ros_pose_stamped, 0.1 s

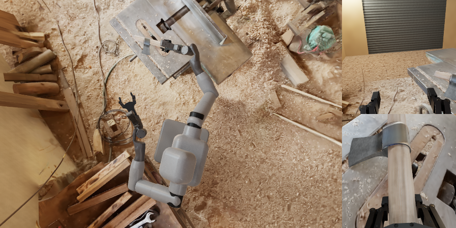R 345 -730 62, 78 -22 -59, -1 -94 34, 39. L 454 -269 256, 61 -78 8, -79 -61 3, 71. Camera 131 -154 1514, 1 -6 -100, -97 -26 0
right_pose: {position: {x: 0.3448, y: -0.7297, z: 0.0618}, orientation: {x: 0.888, y: 0.073, z: 0.426, w: 0.159}}
right_gripper: {position: 0.0389}
left_pose: {position: {x: 0.4542, y: -0.2694, z: 0.2564}, orientation: {x: 0.613, y: -0.287, z: 0.657, w: 0.333}}
left_gripper: {position: 0.0714}

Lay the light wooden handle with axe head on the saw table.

right_pose: {position: {x: 0.3447, y: -0.7372, z: 0.0558}, orientation: {x: 0.893, y: 0.058, z: 0.428, w: 0.127}}
right_gripper: {position: 0.0000}
left_pose: {position: {x: 0.4541, y: -0.2695, z: 0.2564}, orientation: {x: 0.613, y: -0.287, z: 0.657, w: 0.333}}
left_gripper: {position: 0.0724}
